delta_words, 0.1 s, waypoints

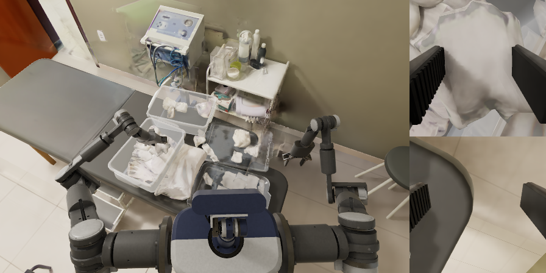R 444 1160 598, -1 100 -4, 100 2 1, 75. L -255 1092 694, 13 91 39, 98 -17 7, 51. Camera 1276, -1 83 56, 100 2 0

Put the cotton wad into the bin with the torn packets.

R right 0 L left 92 down 88 near 68 tipnear 10 ccw 7 tipleft 7 close 39
